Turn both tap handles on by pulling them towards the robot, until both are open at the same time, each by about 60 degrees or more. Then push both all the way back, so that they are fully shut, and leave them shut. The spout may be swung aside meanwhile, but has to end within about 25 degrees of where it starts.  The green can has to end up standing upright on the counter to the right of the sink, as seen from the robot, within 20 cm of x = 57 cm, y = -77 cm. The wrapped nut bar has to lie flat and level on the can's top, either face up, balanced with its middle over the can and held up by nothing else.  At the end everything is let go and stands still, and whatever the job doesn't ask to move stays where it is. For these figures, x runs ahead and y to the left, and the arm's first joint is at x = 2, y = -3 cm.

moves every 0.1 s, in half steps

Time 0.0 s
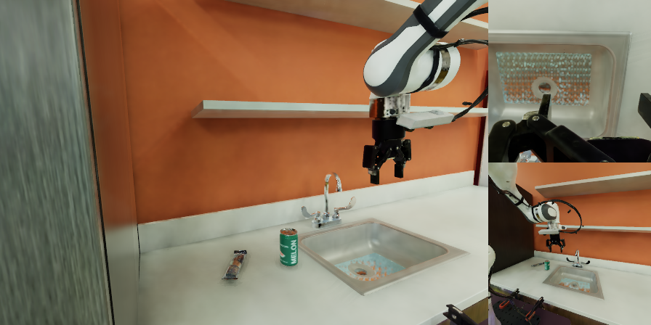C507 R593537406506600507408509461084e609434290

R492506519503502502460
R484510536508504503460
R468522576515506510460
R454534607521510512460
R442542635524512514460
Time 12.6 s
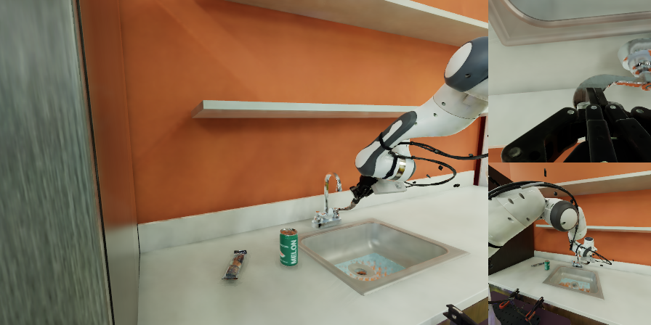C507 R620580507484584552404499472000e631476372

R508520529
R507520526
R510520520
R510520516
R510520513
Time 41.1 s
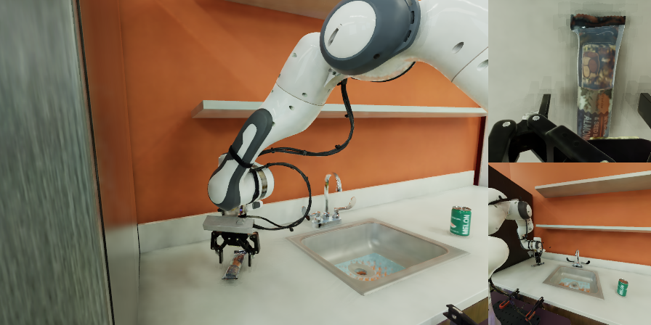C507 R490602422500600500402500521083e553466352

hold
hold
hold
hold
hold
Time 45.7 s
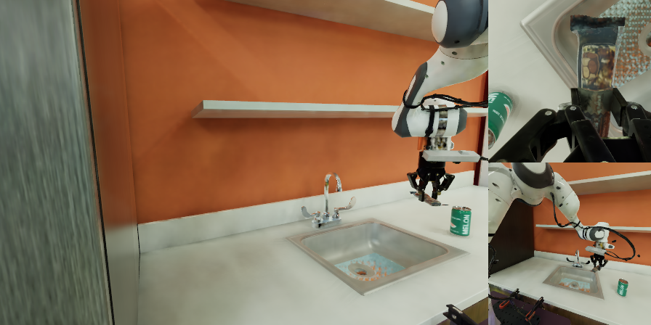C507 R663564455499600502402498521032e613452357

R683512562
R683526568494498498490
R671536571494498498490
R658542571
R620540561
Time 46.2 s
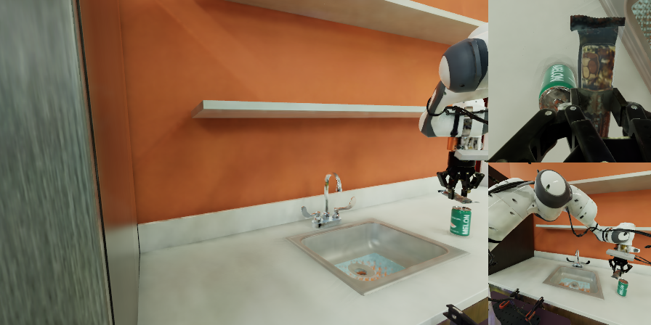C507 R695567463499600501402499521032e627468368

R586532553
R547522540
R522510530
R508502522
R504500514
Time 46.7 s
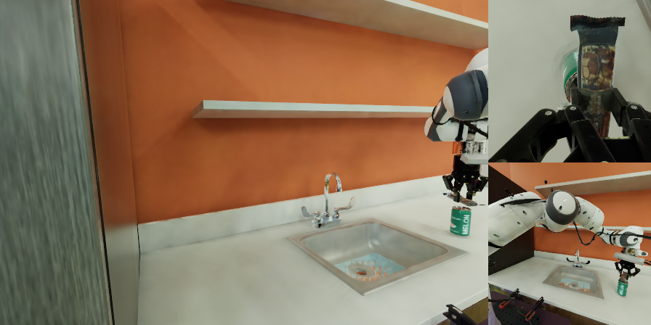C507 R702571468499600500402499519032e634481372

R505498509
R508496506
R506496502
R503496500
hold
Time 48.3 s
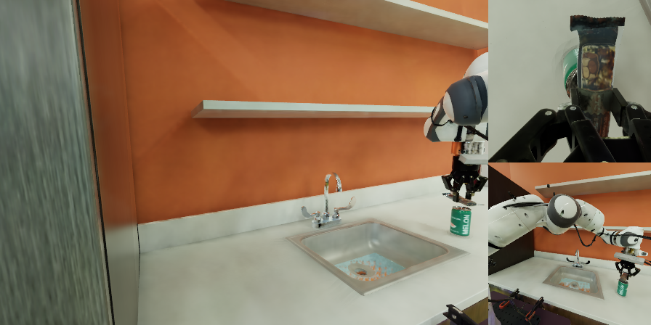C507 R703571469499600499402499520032e635483373

R501530498
R504530501
R505532504
R505522507
R505514507
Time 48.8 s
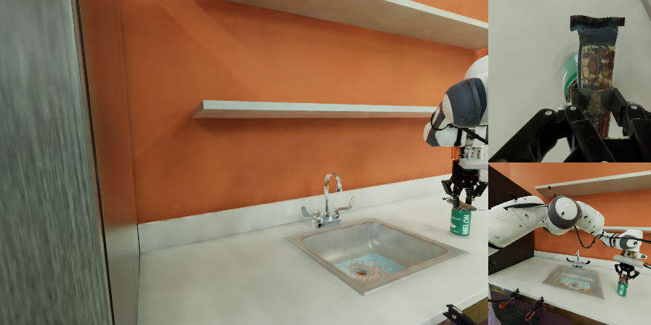C507 R702576468498600498402499520032e635484374

R505508507
R505504507
R505504507
R505504507
R503504505
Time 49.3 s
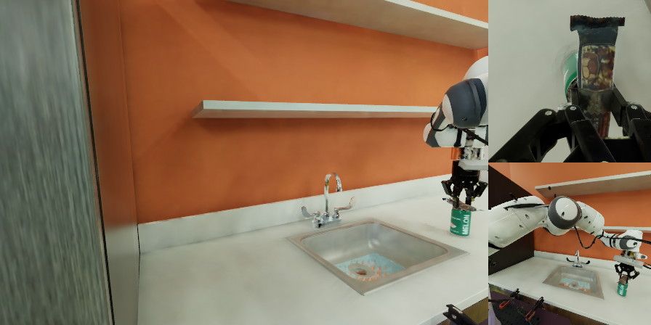C507 R703576469499600499402499520032e635484374

R503504502
hold
hold
R500502500500500500540
R500502500500500500540
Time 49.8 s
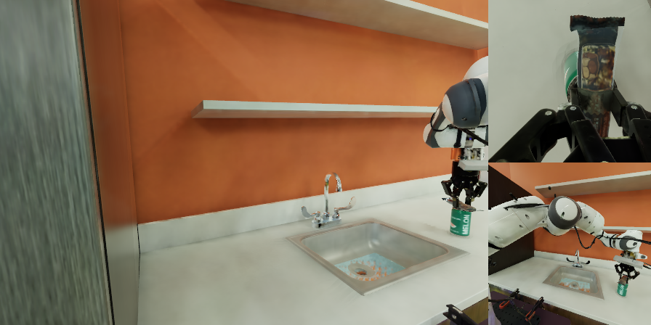C507 R703576469500600500402500520036e635484374

R500502500500500500540
R500500500500500500540
R500482500500500500535
R500464500500500500528
R500432500500500500520
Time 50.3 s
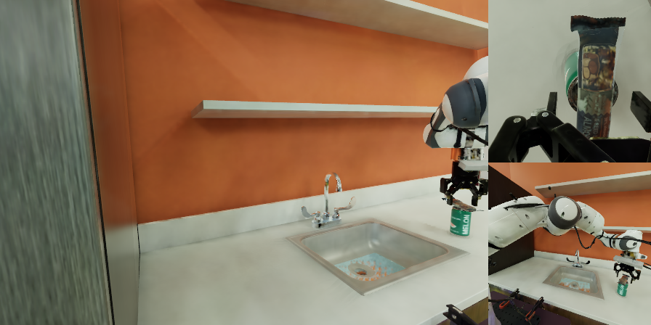C507 R703576469500600500402500520076e635484374

R500402500500500500511
R498384496
R496378492
R497400490
R497424490
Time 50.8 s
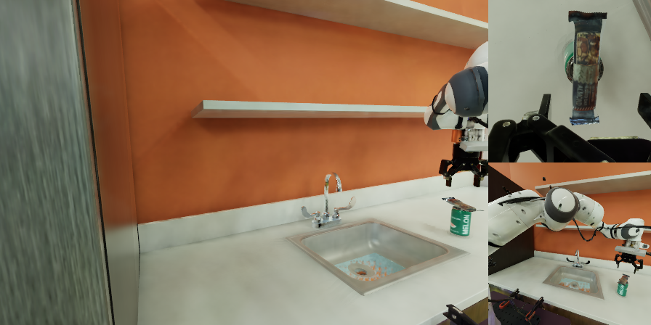C507 R703558470501600501402500519083e634479371

R499456492
R499476492
R499486492
R499488492
R501488493
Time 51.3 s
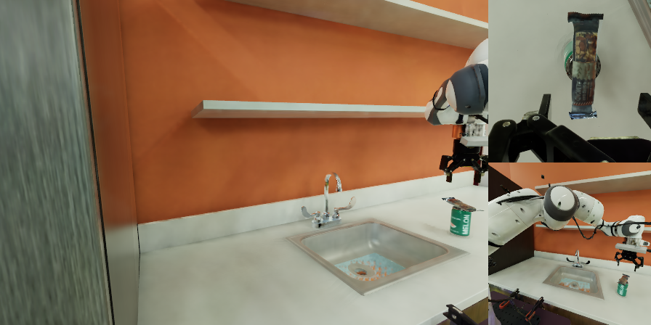C507 R703555470500600501402500519083e634478371

R501488493
R501488496
R501492498
hold
hold
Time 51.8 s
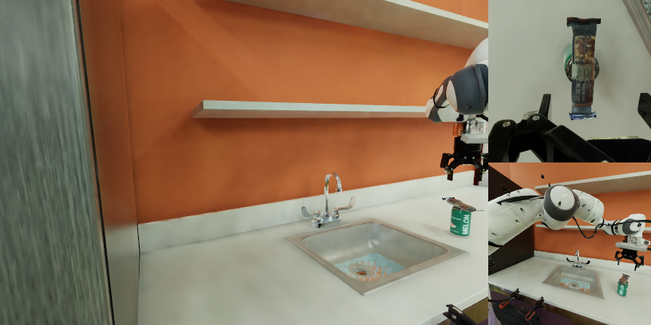C507 R703553469500600500402500520083e634478371

R502504501
R502504501
R502504501
R502504501
hold
hold
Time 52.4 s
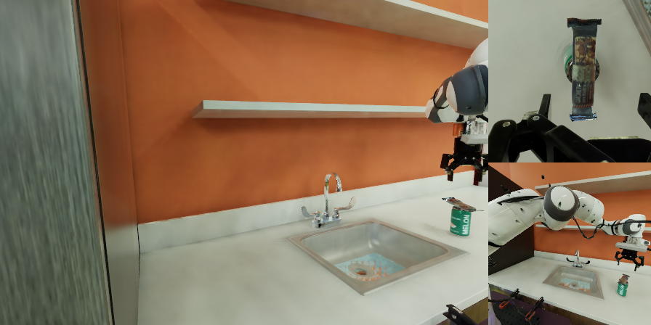C507 R703554468500600499402500520083e634478371

hold
hold
hold
hold
hold
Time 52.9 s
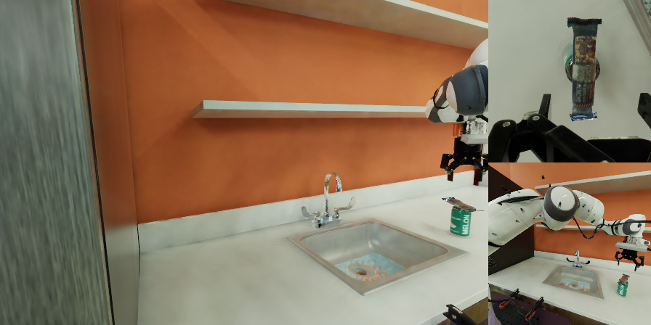C507 R703554469500600499402500520083e634478371

hold
hold
hold
hold
hold
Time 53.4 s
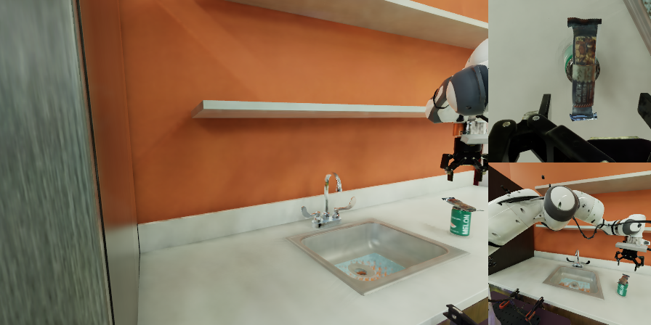C507 R703554469500600499402500520083e634478371

done
